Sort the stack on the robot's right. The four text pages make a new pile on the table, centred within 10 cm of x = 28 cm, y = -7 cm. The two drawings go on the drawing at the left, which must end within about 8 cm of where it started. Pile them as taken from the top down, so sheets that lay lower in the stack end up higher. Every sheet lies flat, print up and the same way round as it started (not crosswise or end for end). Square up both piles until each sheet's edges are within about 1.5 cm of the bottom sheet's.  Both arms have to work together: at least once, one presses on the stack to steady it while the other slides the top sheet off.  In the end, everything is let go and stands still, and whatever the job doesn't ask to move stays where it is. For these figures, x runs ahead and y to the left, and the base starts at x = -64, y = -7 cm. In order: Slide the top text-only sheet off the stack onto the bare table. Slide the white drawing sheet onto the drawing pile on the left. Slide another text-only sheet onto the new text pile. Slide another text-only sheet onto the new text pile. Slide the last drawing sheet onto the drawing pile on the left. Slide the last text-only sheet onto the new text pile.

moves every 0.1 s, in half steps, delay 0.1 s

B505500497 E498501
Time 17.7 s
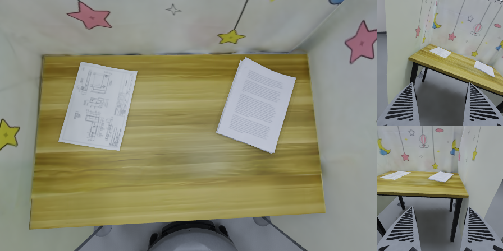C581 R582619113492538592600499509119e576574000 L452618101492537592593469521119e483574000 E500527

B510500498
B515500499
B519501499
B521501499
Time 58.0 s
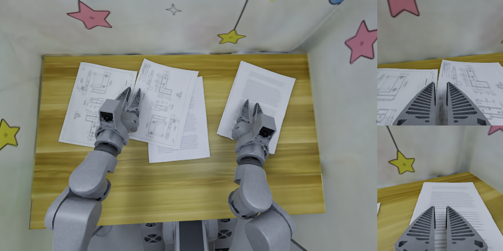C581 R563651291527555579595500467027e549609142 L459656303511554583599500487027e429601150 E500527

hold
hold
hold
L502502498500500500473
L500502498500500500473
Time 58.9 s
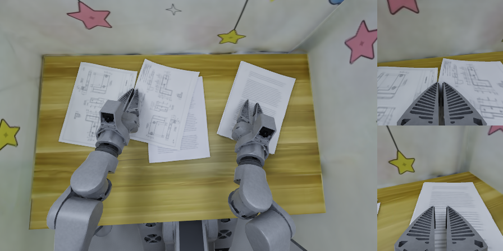C581 R563651291527555579595500467027e549609142 L459656302511555583599500487007e429602150 E500527

L500488500
L500478500
L498474500
L498474502
L498482502
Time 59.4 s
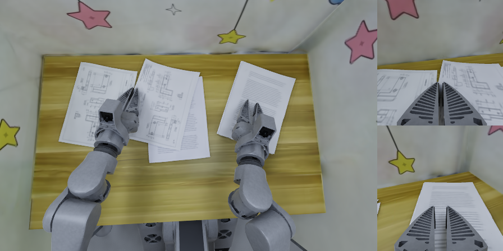C581 R563651291527555579595500467027e549609142 L459652302511554583599500487007e429601150 E500527

L496492500
L496498500
hold
hold
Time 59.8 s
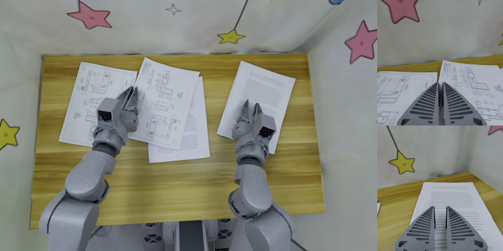C581 R563650291527555579595500467027e549609142 L459652303511554583599500487007e429601150 E500527

hold
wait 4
R479500519502496500500 L480498499
R456500538502492500500 L458500496500498500493
R444500550502490500500 L448502496
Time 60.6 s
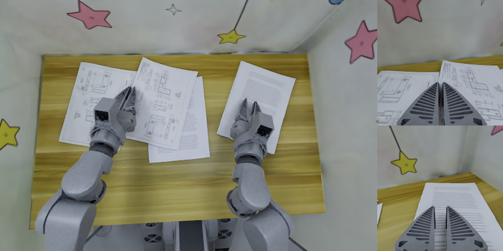C581 R557651296524554581596500471027e548608145 L453651302510555583599500488007e427601149 E500527

R442498554504490500500 L450504494
R456502540504494502500 L448502496502498500493
R473510527502496502500 L448504496
R485520513 L450506494500498500493
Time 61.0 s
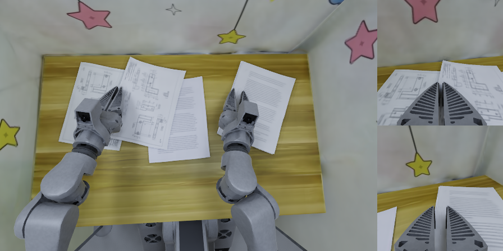C581 R550652303521553583597502475027e547606149 L444651302509554584599500489007e423599147 E500527

R496526504 L448504494
R500518500e516504503 L452504494500498500493
R500508498e516504503 L452504496
R508502500 L474504497
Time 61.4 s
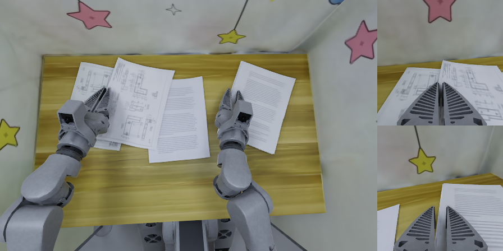C581 R549655303520552583597502476027e548606150 L434651301508554584600500491007e419598146 E500527

L490504498
L502502500
hold
hold
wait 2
